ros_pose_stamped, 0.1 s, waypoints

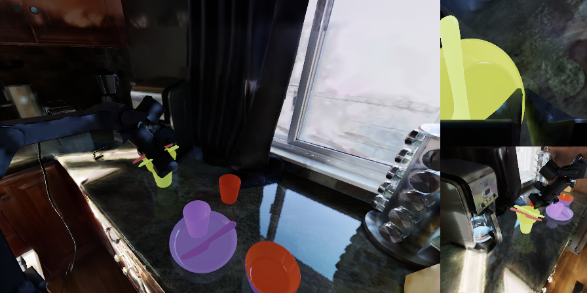R 418 91 137, 52 12 -84, -18 -95 -25, 0. Camera 139 -385 478, 68 57 -47, 65 -76 2
pose: {position: {x: 0.4184, y: 0.0914, z: 0.1366}, orientation: {x: -0.953, y: 0.121, z: -0.262, w: 0.096}}
gripper: {position: 0.0005}

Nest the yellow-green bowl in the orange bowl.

pose: {position: {x: 0.4185, y: 0.0914, z: 0.1505}, orientation: {x: -0.952, y: 0.120, z: -0.263, w: 0.099}}
gripper: {position: 0.0000}
